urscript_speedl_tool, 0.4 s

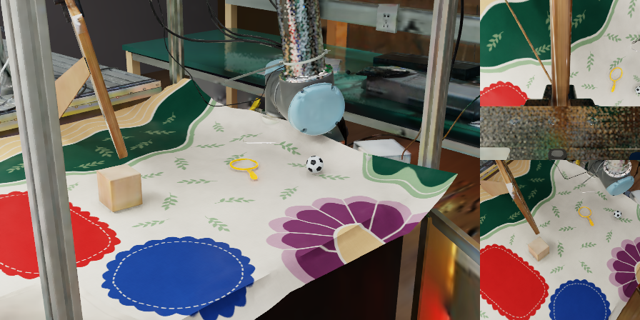R -314 175 1237, 21 98 6, 93 -21 29, 16. Camera 477, 0 35 94, 100 0 0

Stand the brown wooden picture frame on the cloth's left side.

speedl(in_tool([-0.003, 0.000, -0.007, 0.00, 0.00, 0.00]), a=5)
rq_move(255)
